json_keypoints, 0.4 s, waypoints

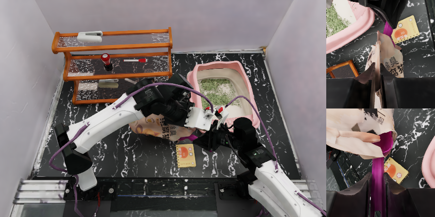R 171 -119 130, 45 82 -37, 62 -58 -53, 20. L 187 -52 253, 5 -57 -82, -91 32 -28, 6. Camera -166 10 934, 51 1 -86, 0 -100 -1
{"right": {"points": [117.0, -216.8, 174.1, 158.0, -107.1, 141.0, 183.2, -130.4, 119.7]}, "left": {"points": [180.7, 15.9, 351.6, 175.0, -47.9, 249.3, 198.6, -56.3, 256.5]}}

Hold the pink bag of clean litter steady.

{"right": {"points": [98.1, -201.3, 161.0, 165.1, -104.5, 135.8, 175.2, -116.7, 123.7]}, "left": {"points": [180.8, 14.9, 351.7, 177.1, -51.1, 251.1, 195.2, -57.5, 256.5]}}
